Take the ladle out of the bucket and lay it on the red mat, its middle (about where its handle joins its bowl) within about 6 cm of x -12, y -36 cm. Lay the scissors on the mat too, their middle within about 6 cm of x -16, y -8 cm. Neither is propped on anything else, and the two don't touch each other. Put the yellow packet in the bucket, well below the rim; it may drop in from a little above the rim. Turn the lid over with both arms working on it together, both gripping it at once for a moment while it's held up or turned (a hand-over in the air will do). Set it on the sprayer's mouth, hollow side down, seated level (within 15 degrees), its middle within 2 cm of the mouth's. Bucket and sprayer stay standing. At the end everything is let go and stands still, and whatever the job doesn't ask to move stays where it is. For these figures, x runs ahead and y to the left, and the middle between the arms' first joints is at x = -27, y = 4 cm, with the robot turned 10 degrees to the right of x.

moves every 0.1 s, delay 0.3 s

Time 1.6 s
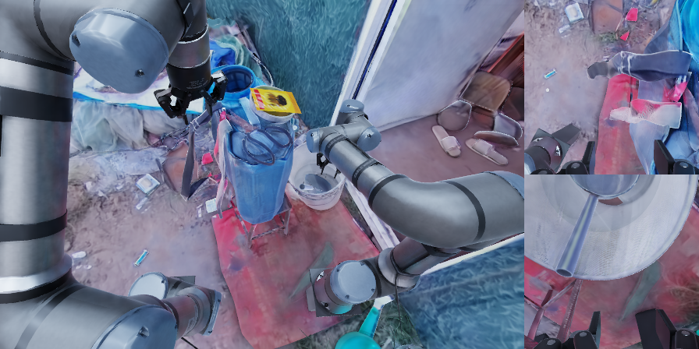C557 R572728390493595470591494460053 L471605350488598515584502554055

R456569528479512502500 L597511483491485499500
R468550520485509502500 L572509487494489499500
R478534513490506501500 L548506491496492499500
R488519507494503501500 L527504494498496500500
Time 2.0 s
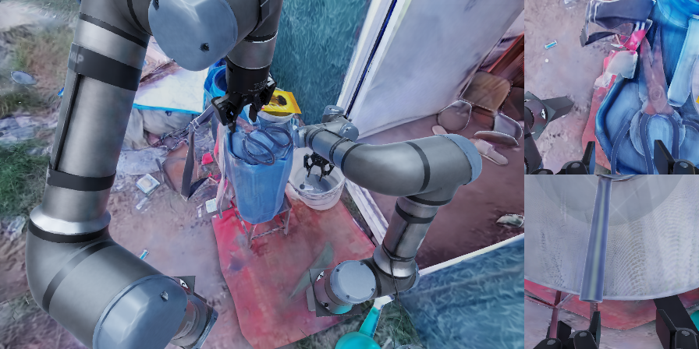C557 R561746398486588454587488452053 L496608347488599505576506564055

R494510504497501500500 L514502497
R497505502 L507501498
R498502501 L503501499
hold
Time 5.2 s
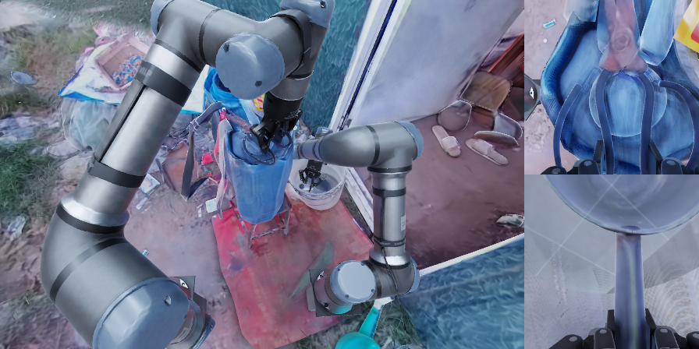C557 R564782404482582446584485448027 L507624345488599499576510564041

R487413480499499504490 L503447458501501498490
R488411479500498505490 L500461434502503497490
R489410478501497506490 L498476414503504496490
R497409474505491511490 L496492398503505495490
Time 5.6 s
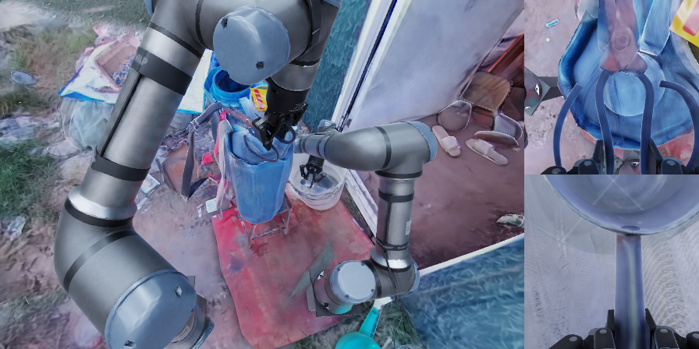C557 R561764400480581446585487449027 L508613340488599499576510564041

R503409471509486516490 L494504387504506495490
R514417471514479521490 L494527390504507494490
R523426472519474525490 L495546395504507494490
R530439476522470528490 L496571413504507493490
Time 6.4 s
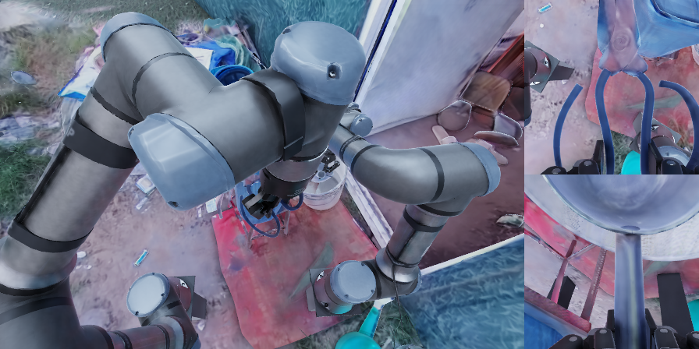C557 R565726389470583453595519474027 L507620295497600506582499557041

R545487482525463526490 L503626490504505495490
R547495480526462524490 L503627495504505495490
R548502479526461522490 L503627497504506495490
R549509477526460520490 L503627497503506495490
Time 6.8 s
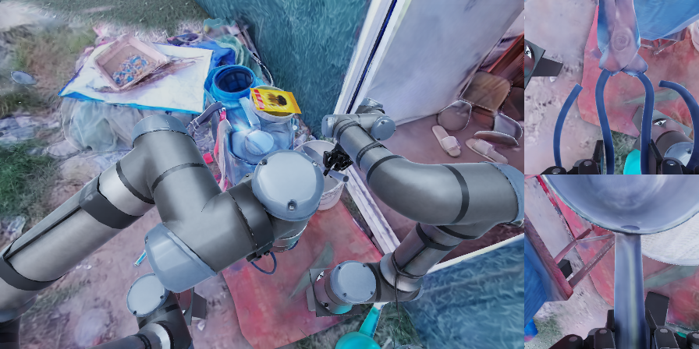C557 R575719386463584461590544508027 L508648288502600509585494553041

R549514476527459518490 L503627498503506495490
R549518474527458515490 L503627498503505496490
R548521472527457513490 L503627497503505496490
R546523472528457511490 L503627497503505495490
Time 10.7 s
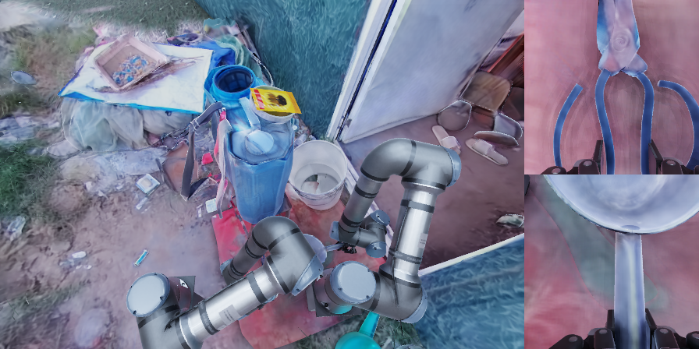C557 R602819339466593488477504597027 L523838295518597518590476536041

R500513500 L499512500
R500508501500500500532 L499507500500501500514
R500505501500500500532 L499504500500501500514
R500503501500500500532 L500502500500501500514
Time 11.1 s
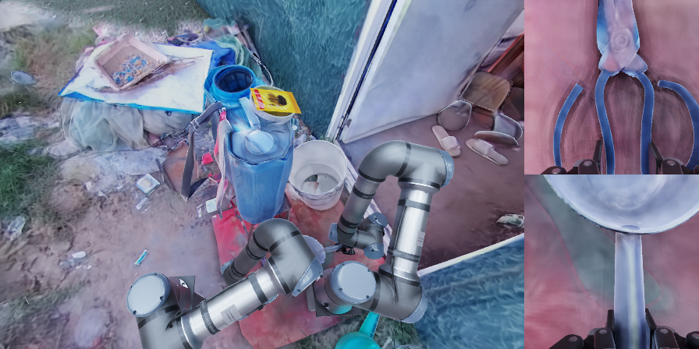C557 R602825339466593488477504597027 L523844295519597518590476536041

R500502500500500500532 L500501500500500500514
R500501500500500500522 L500501500500500500513
R500500500500500500506
hold
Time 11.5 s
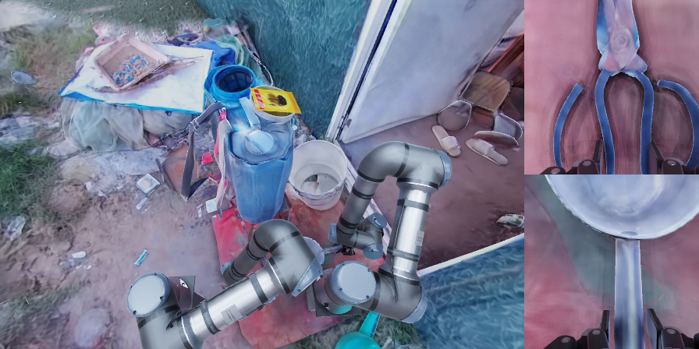C557 R602826339466593488476504597044 L523844295519597518590476535048

hold
hold
R501484501 L496479497
R502469502 L492459493
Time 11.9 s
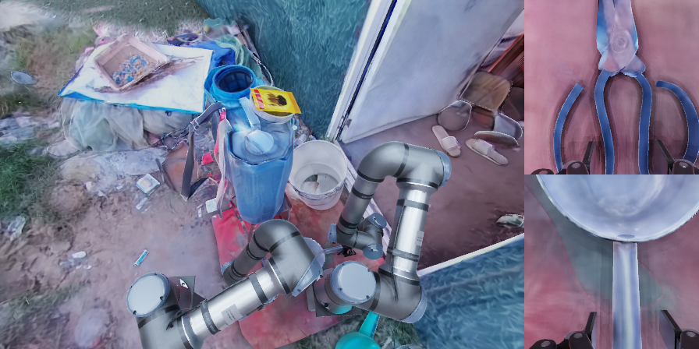C557 R602826340466593488476504597058 L523845295519597518590476535055

R503449503 L489428490499501502500
R504434504 L487405487498501504500
R503424508503500499468 L485386486496502507500
R503418513505500498468 L483375485495502509500
R500414522509500497468 L482368485494503510500
R497411529512500496490 L481365485493503510500
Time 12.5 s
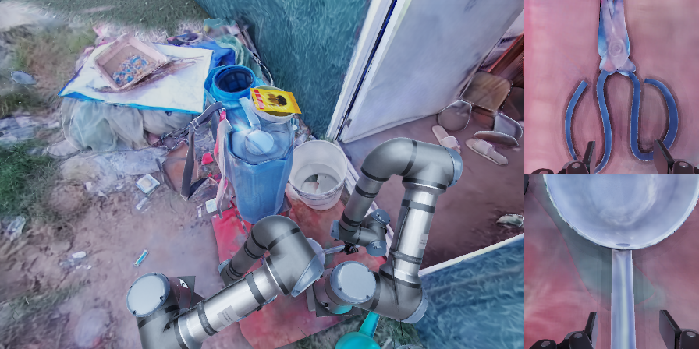C557 R603816341466593488476504597058 L521830293517597517591477535055

R493410536516500495484 L481364486495505510500
R489409540520500495500 L480363488496505509500
R483408539523500495500 L480363491499507508500
R479406538525500496500 L481362494501508507500
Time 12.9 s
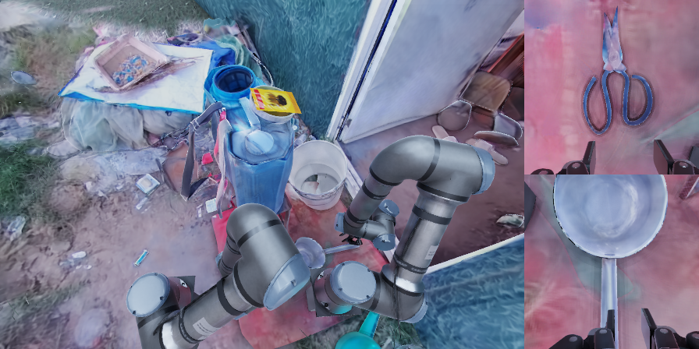C557 R603795346468595494476498597027 L518799290510599513593486534055

R474405533526500498500 L481362498504510506500
R471404530527500499500 L483361502506511505500
R467405528527499501500 L483360505508512504500
R465406527527499503500 L483360508510513503500
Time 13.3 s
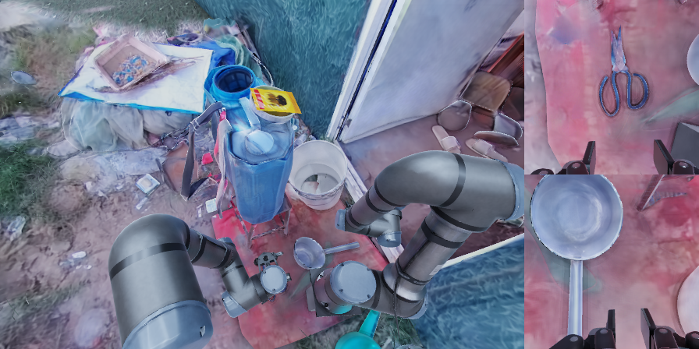C557 R599770357472595514476479595026 L514762288503599511596494529055

R462406527526498504500 L483360510512515502500
R461407528525498506500 L484360513513516502500
R460409527524498507500 L484360514515517501500
R460411527523497507500 L485360516515517501500
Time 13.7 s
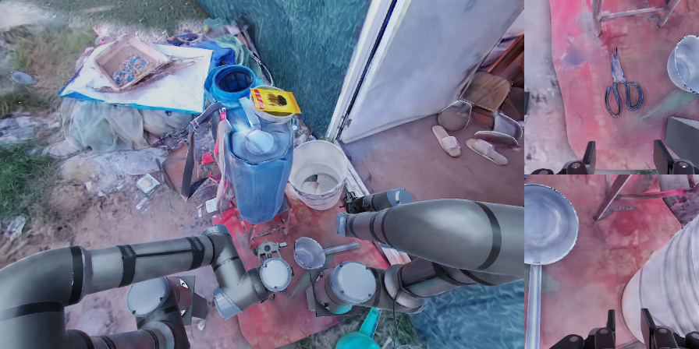C557 R591747364471589535476458588026 L511729290501599517598495519055

R460413526521497508500 L485360518516517500500
R460414526520496508500 L485361519517517500500
R460415525519496509500 L485362523518517499500
R460415524518496510500 L484362525519517499500
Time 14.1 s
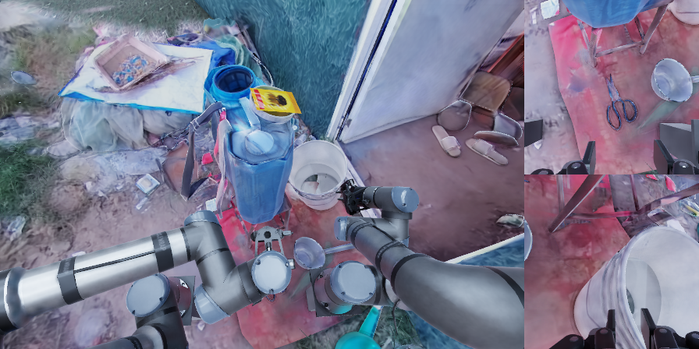C557 R583728370466580549477442578026 L508700294503596527600495506055

R460415523518496510500 L483364531520517498500
R459414522518495510500 L483365536522517497500
R459414521517495511500 L481369545524517496500
R459414519516494511500 L480373551525517495500
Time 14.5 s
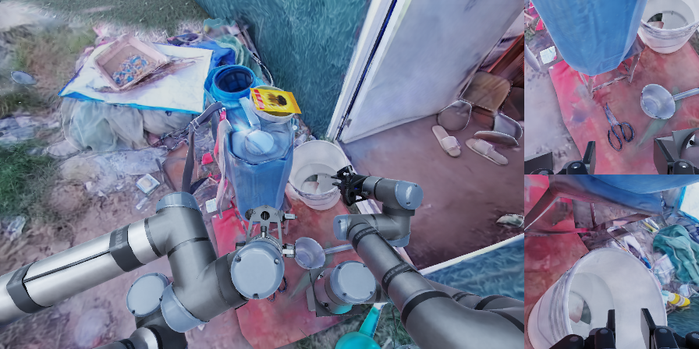C557 R572705377458567561480428566026 L505663300509590542599495489055

R459413514515494511500 L479381559527516494500
R459412508515493512500 L478388565528515493500
R460411501514493512500 L477398574529514492500
R461411496514493512500 L475407581531513490500
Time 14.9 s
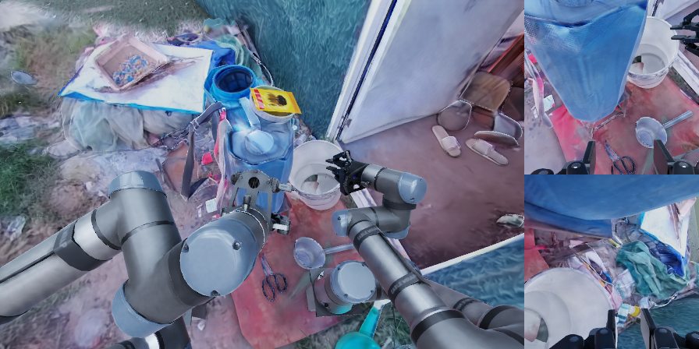C557 R563688381451556567484419556026 L501636309518582554597495476055

R462411490513492512500 L474419590533512489500
R463411486513492512500 L472428597534511487500
R465411481512491513500 L471440603535510486500
R466412477512491513500 L470446607536509486500
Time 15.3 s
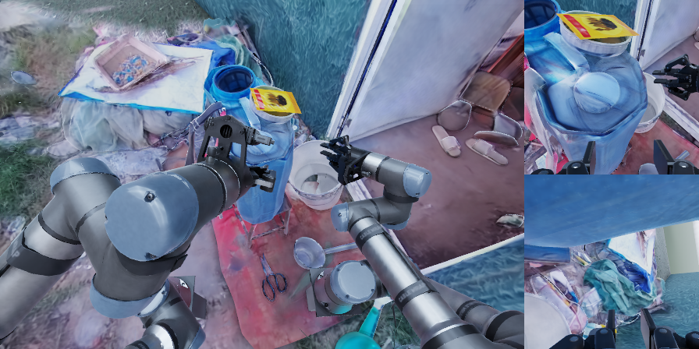C557 R554667382442542570489411545026 L496611327531566568593494463055

R469412472512490513500 L470451609537509485500
R470413468512490513500 L469454609536509485500
R474418466511490512500 L470459603534508486500
R477423465510490512500 L471464597531508487500
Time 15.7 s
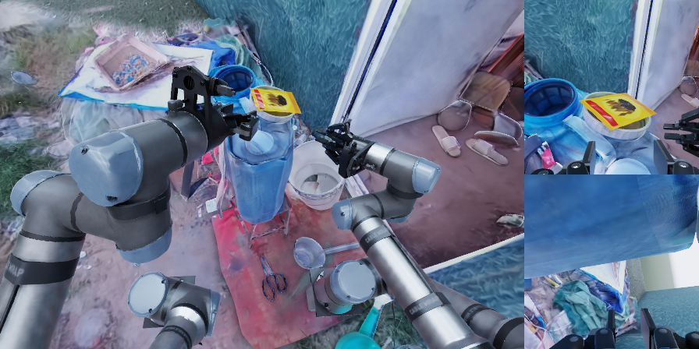C557 R544643378433527569497406534026 L490594355546537581588494453055

R484443473507493509500 L478476570523506491500
R490462481505495506500 L485486546515504494500
R495479489503497503500 L491495525508503497500
R497489494 L496499512504501498500
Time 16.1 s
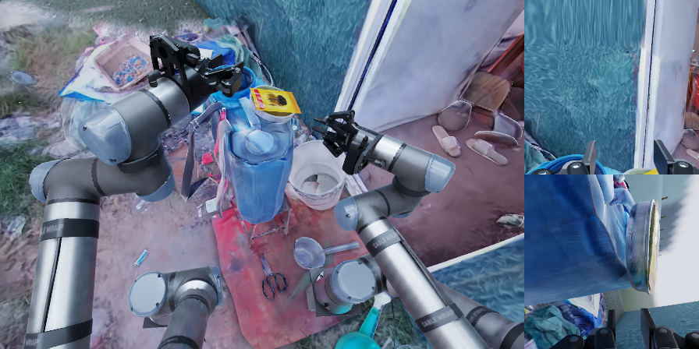C557 R538624370425514565504403526026 L483583380554507584584498446055

R499494497 L498500505
R499497498
hold
hold
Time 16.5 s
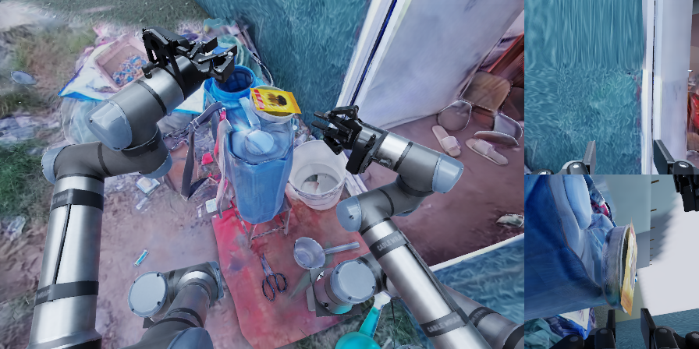C557 R537619367423511563506403524026 L481581386555500583583500445055

hold
hold
hold
hold
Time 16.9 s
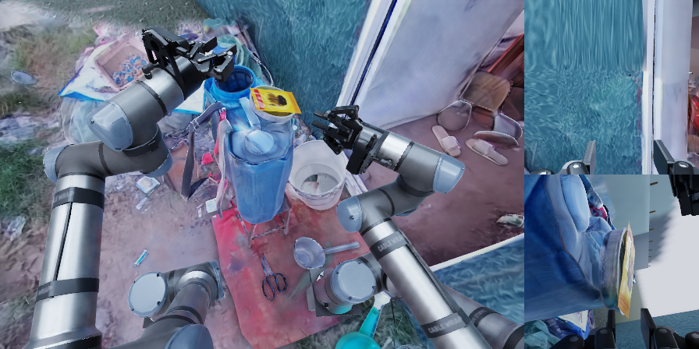C557 R536618367423510563506403523026 L481582387555499583583500445055

hold
hold
hold
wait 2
R494504506504502505500
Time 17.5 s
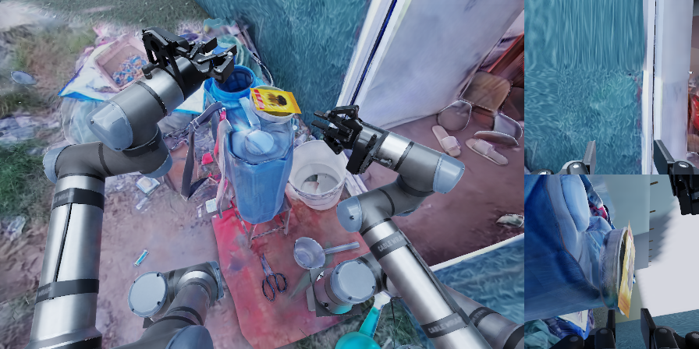C557 R537618367423510563506403523026 L481582386555499583583500445055

R489508511508504510500
R483510516512505515500
R479512519514506518500
R479509518512505515500
R480506517509503512500
R482502515506502508500
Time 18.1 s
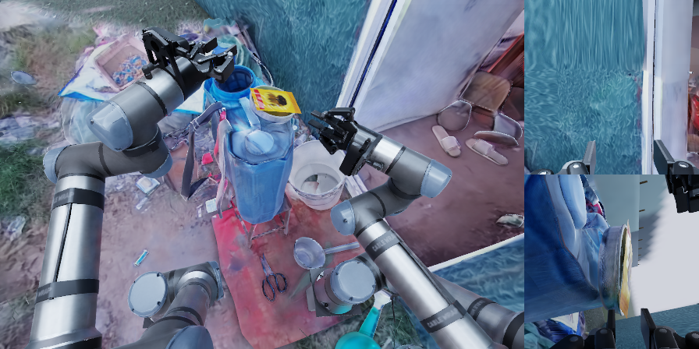C557 R534621370425500566515402516026 L481582386555499583583500445055

R483500515503501504500
R487499511
R491499507
R495498504501500501474
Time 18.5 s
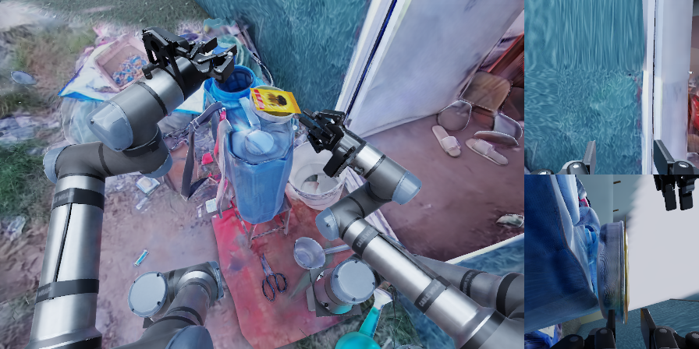C557 R529622374427488568524403508026 L481582386555499583583500445055

R497498502501500501474
R498498501501500501474
R499498501
R499498500500500500490
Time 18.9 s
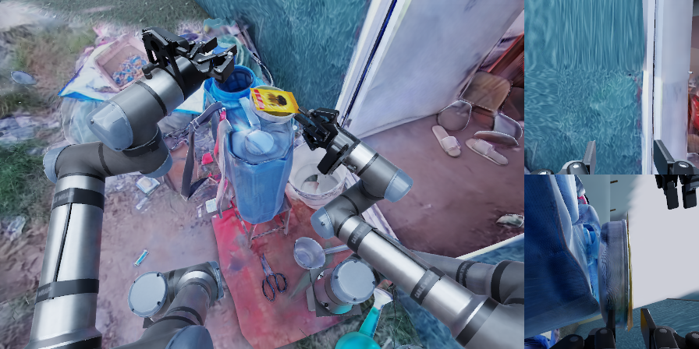C557 R527622376427487568525403508026 L481582386555499583583500445055

hold
hold
hold
hold
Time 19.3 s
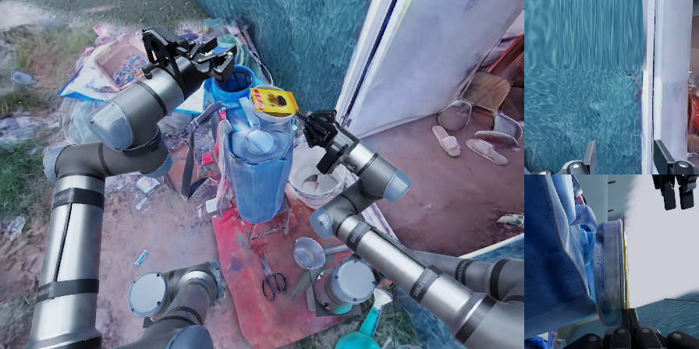C557 R527622376428486568525404507003 L481582386555499583583500445055

hold
hold
R506488502
R513475504
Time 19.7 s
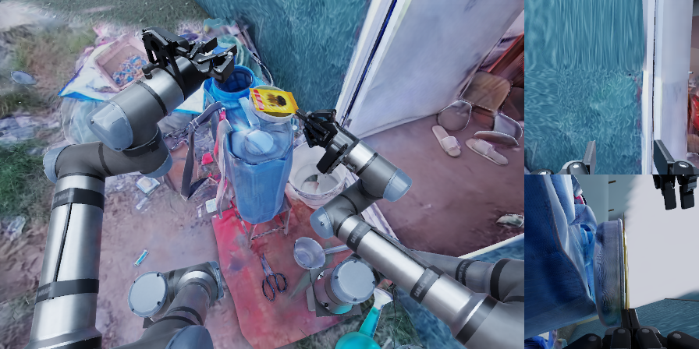C557 R527622376428486568525404507003 L481582386555499583583500445055

R528467514496502500497
R541462524492504499498
R556467540485507498498
R568473552479509498498
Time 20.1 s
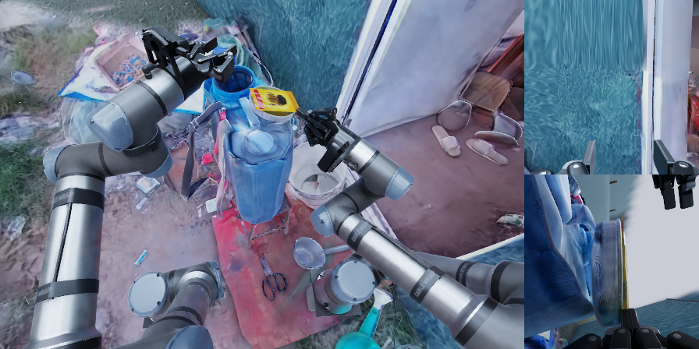C557 R528619377427487568524403508003 L481582386555499583583500445055

R575488559473511497498
R578502562469513497498
R572528556465515496498
R565550549463517496498
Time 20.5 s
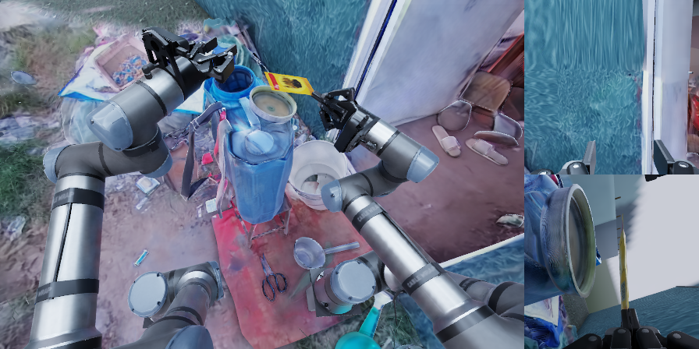C557 R541611387431498573523405519003 L481582386555499583583500445055

R552572537462517495498
R541588527463517495498
R532598520464516495498
R527604516465516495498
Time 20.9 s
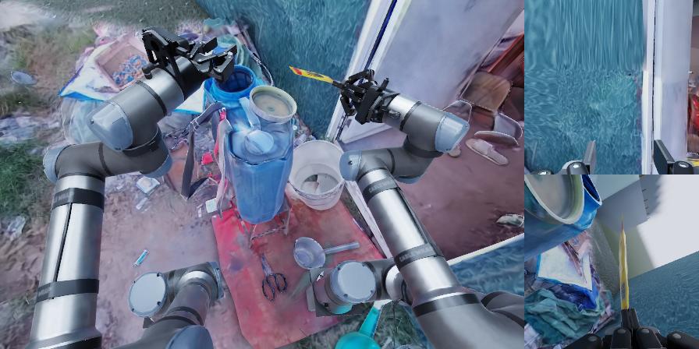C557 R557619401441523578523413544003 L481582386555499583583500445055

R523609514466515495498
R520611513467514495498
R519612513469513496498
R518613512470513496498
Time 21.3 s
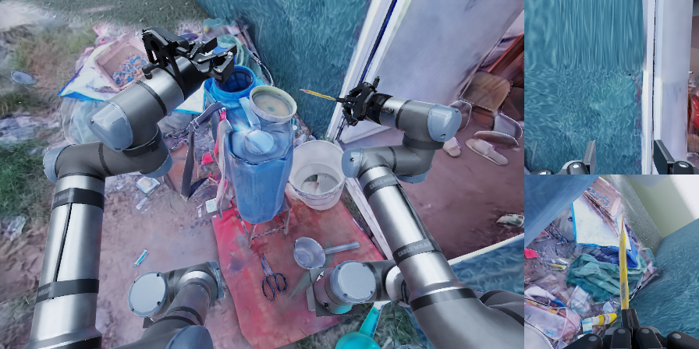C557 R565642406453549574527429564003 L481582386555499583583500445055

R517612512473512496498
R516611511475511496498
R514611510477510497498
R513611509479509497498
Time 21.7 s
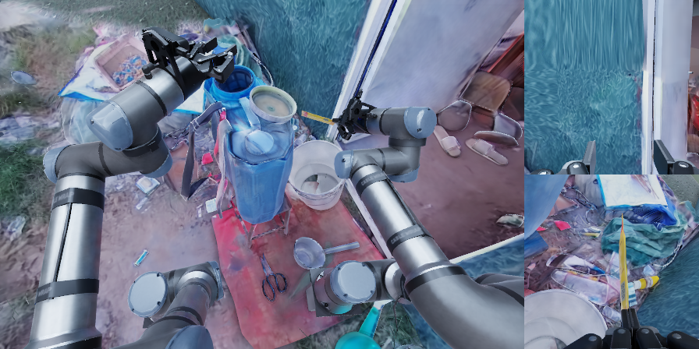C557 R569669410463568563533446578003 L481582386555499583583500445055

R513612508482508497498
R512613507484507498498
R512613506485507498498
R512613505486507498498
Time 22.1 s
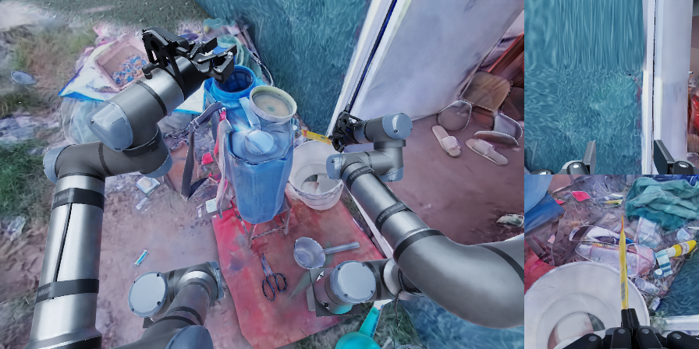C557 R572696412470580551538461584003 L481582386555499583583500445055

R512605504487506498498
R511596504489506498498
R508569503492504499498
R506545502495503499498
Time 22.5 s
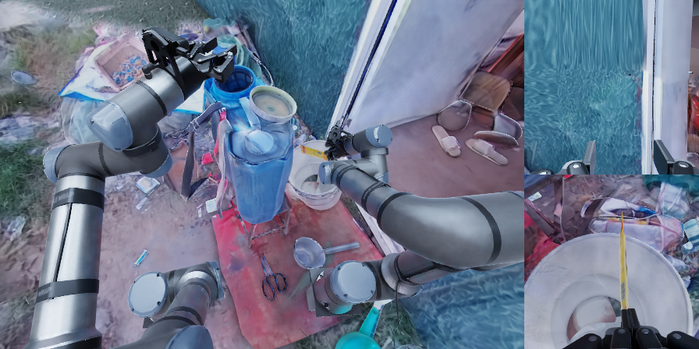C557 R575723414474587542542471586003 L481582386555499583583500445055

R504525501497502500532
R503513500499501500532
R502506500499501500532
R502503500500501500532
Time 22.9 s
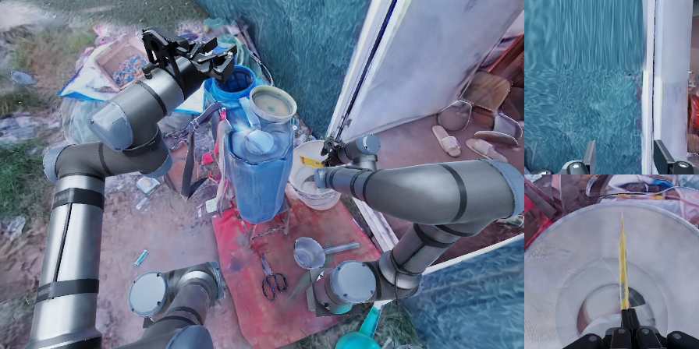C557 R576739414476590537544476587003 L481582386555499583583500445055

R501501500500501500517
hold
hold
hold
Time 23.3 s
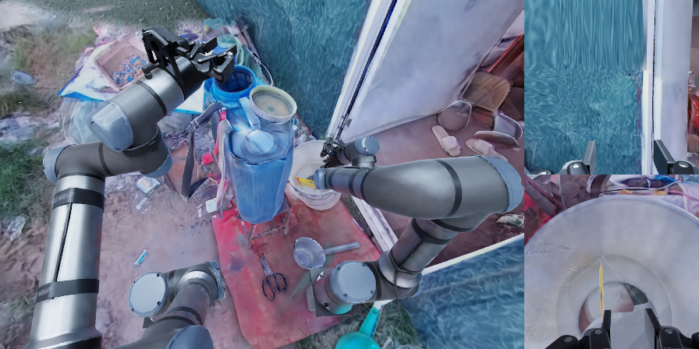C557 R577740414476590537544477586035 L481582386555499583583500445055

hold
hold
hold
hold
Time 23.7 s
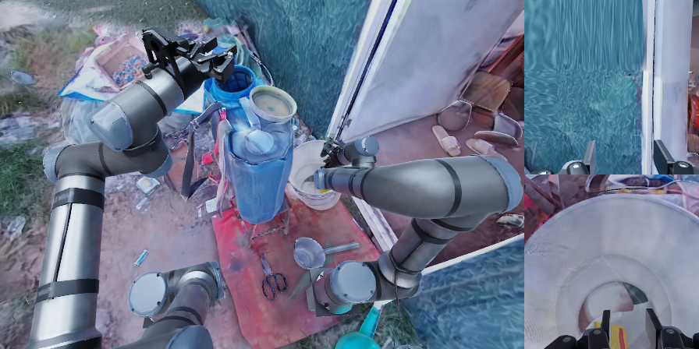C557 R577741414476590537545477586035 L481582386555499583583500445055

hold
hold
hold
hold
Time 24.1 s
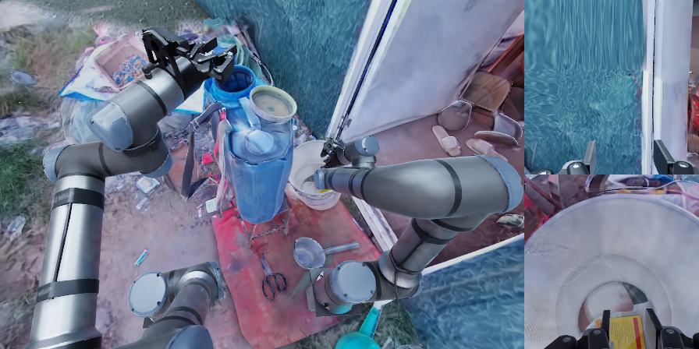C557 R577740414476590537545476586035 L481582386555499583583500445055

R495478499498502501500
R490456498496504502500
R483426496493507504500
R478404495491509505500
R474389493489511505500
R472381492488511506500
R472376490488512506500
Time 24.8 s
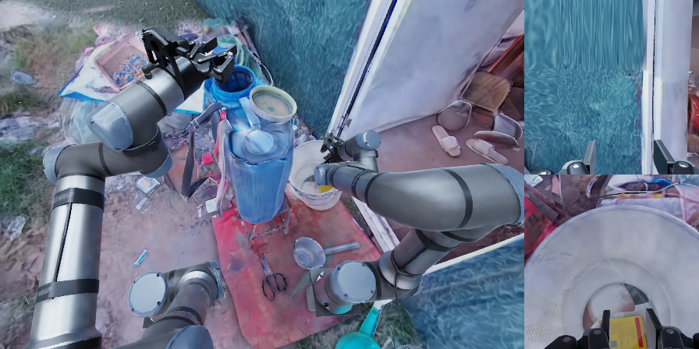C557 R574729414476591534549481585035 L481582386555499583583500445055

R472374489487513506500
R472373487487514507500
R472373486486514507500
R473375484485515507500
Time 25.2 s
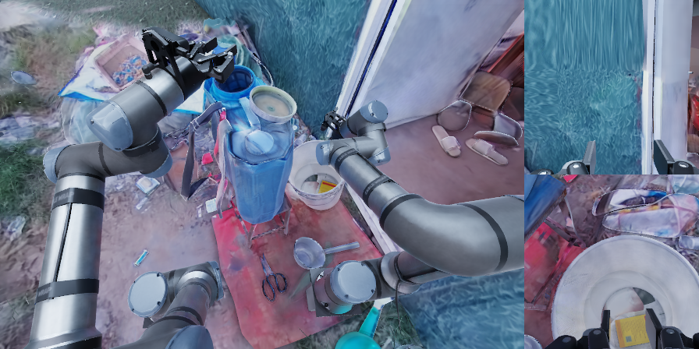C557 R567700413475593527557492582035 L481582386555499583583500445055

R474376483485515507500
R475378481484516508500
R476380479483517508500
R477382477482518509500
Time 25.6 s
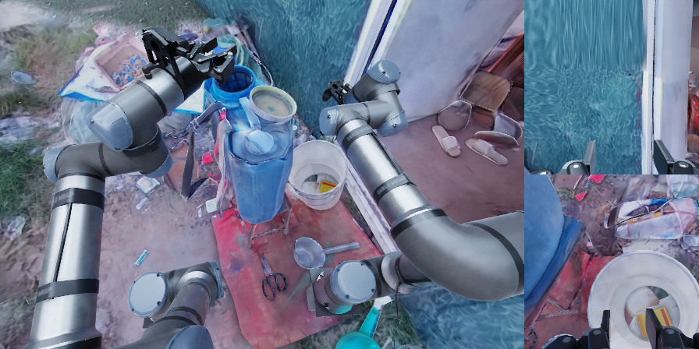C557 R562674410472594520565503576035 L481582386555499583583500445055

R478383475481519509500
R475385472480520510500
R471388469479521510500
R458409465478522511500
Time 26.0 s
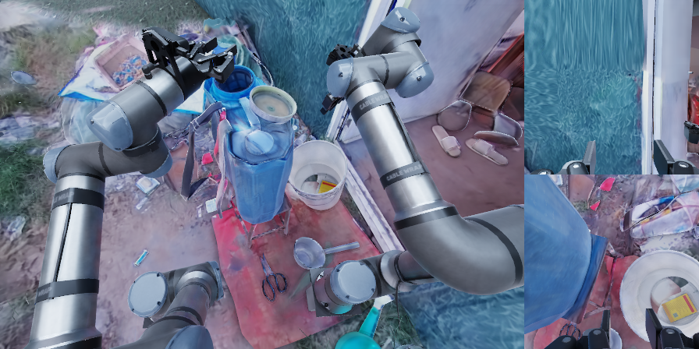C557 R556645405468594511575517564035 L481582386555499583583500445055

R446431461477523511500
R437461460478522511500
R431483461479520510500
R446495471485515507500
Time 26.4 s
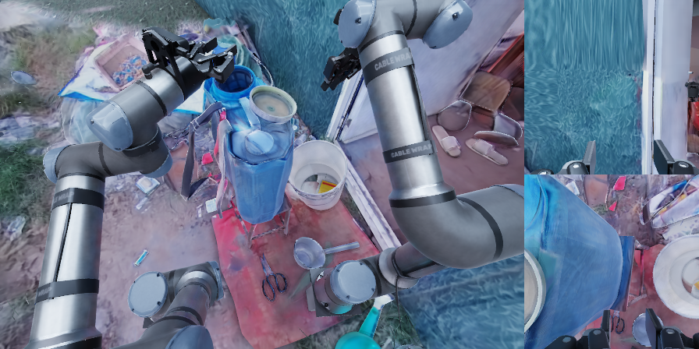C557 R549618398462592501582533546035 L481582386555499583583500445055

R463500480490509504500
R479501489495505502500
R489501495497502501500
R495501498
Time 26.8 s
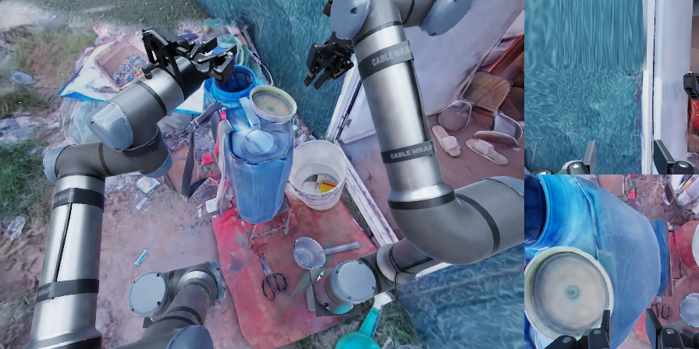C557 R533612388453588493585547524035 L481582386555499583583500445055

R497501500
hold
hold
hold
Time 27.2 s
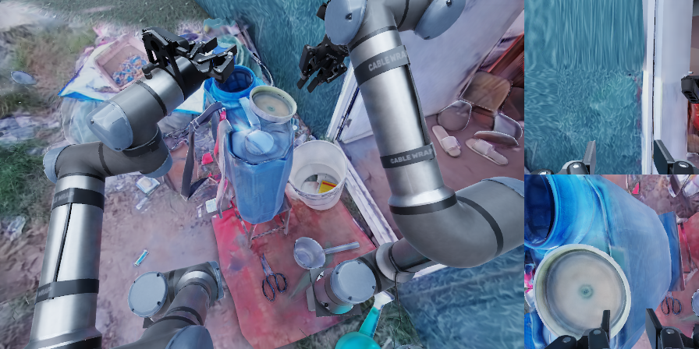C557 R530612387452588491585548522035 L481582386555499583583500445055

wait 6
R497508499500501501500
R492517499499501502500
R488525498498501503500
R485528497498500503500
R485528497
R485526497
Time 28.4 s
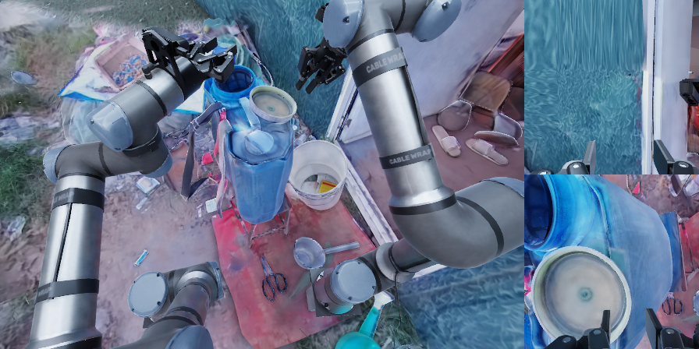C557 R529614387452587491585549521035 L481582386555499583583500445055

R486523497
R487521496
R490515497
R493510497
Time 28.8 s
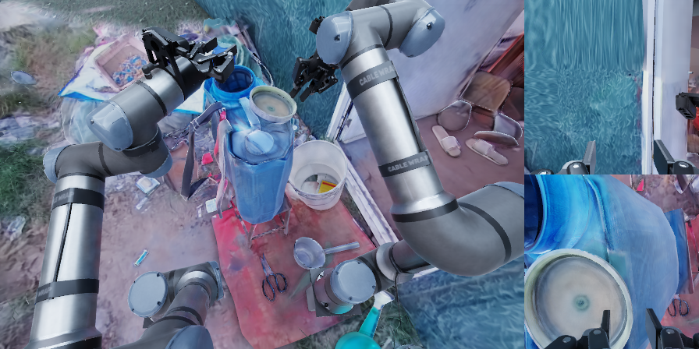C557 R525621387450586490584551520035 L481582386555499583583500445055

R496506498500500500466
R498503498500500500466
R499501498500500500466
hold
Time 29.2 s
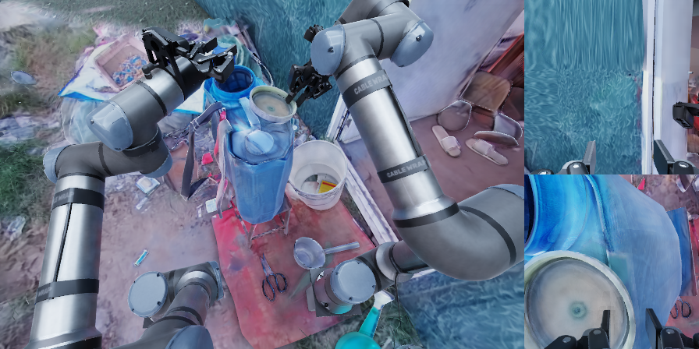C557 R523625387450586490584551520035 L481582386555499583583500445055

R499500499500500500481
R499500499500500500495
R499500500500500500495
R500500500500500500495
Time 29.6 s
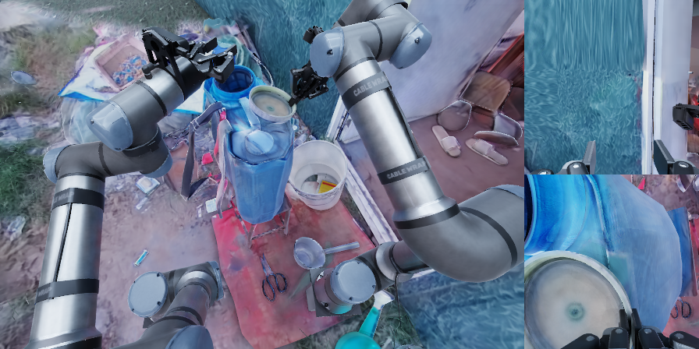C557 R523625386450586490584551520006 L481582386555499583583500445055

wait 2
R505485501
R509470502
R508456510507498504495
R506447518515497508495
R498451527525494512495
R491457534533492516495
